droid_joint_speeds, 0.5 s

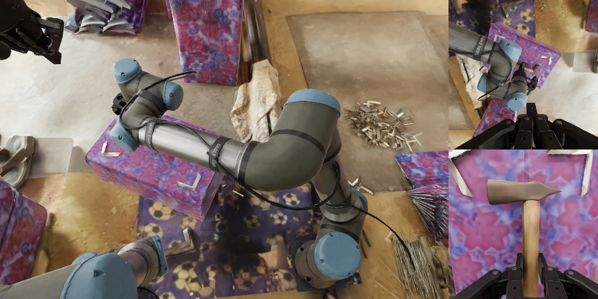R joints -30 -121 -71 -80 93 -4, 455 198 242, -4 1 -100, 89 -45 -4, 24. L joints -76 -74 -52 -126 82 -164, 320 250 734, 31 -4 -95, 6 100 -3, 0. Camera -84 -31 1069, 49 -3 -87, -7 -100 -1

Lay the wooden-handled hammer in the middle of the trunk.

[0.00, -0.02, -0.07, 0.09, 0.00, 0.00, 0.50, 0.00, 0.00, 0.00, 0.00, 0.00, 0.00, 1.00]
